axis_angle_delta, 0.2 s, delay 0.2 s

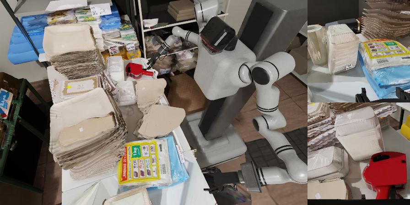R 231 -460 103, 66 -3 -75, -27 -95 -19, 66. L 235 425 174, 76 -29 -59, -36 -93 -1, 66. Camera 503 510 957, -19 -57 -80, -95 31 0

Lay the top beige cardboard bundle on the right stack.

right position: -1.8 -1.1 -2.1; rotation: 0.25 -0.13 -0.96 11.7
